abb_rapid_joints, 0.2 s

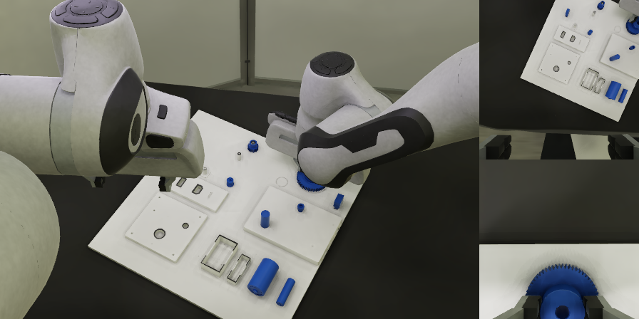R joints -9 46 31 -108 -38 144 115, 571 -18 31, 0 0 -100, -41 -91 0, 33. L joints 1 -37 0 -159 -1 121 46, 329 251 302, -1 -1 -100, 1 -100 1, 78. Camera -125 64 955, 61 5 -79, 9 -100 0
T_ROB_R: MoveAbsJ [-9.0,46.2,30.9,-108.2,-38.4,143.5,115.5], vmax, fine, tool0;
T_ROB_R: g_MoveTo 32.6;
T_ROB_L: MoveAbsJ [0.8,-37.4,-0.1,-159.0,-1.0,120.9,45.8], vmax, fine, tool0;
T_ROB_L: g_MoveTo 77.9;

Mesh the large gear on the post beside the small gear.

T_ROB_R: MoveAbsJ [-9.6,43.8,33.0,-108.2,-36.6,141.0,115.1], vmax, fine, tool0;
T_ROB_R: g_MoveTo 15.4;
T_ROB_L: g_MoveTo 78.0;
